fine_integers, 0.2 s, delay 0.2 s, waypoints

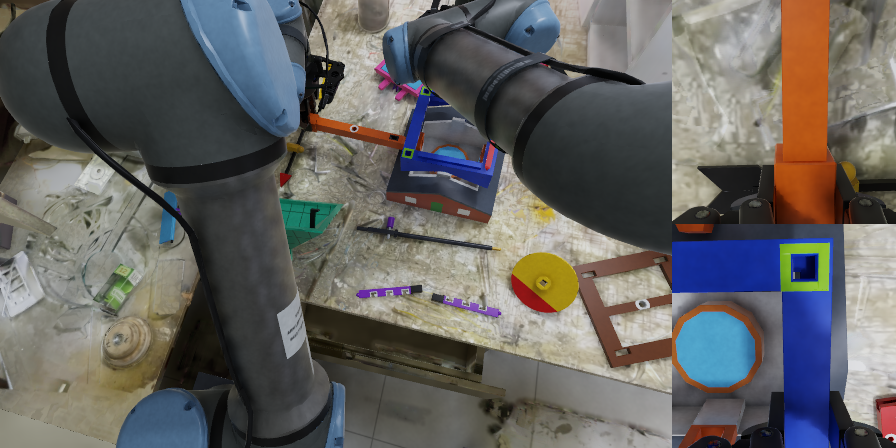R 693 -14 158, -1 -1 -100, 100 -8 -1, 23. L 645 308 82, 0 0 -100, -100 9 0, 29. Camera 91 7 885, 36 21 -91, 23 -96 -13
69284,-1426,15812,-23057,-21295,266,2299,64524,30816,8198,-21214,23128,30,2912

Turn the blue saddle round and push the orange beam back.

69257,-1392,15310,-22971,-21220,508,1,64520,30822,8193,-21403,23054,0,0
